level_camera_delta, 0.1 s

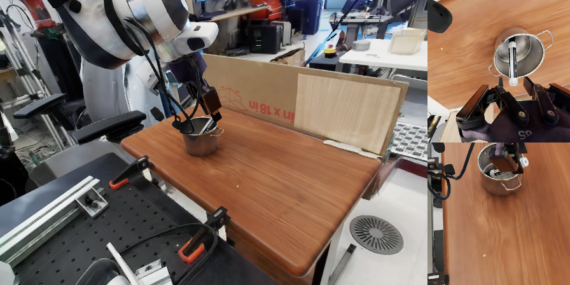R -33 266 555, 28 95 14, -44 -1 90, 47. Camera 360, -6 53 84, 99 11 0

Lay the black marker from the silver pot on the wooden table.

R503503503500500500499
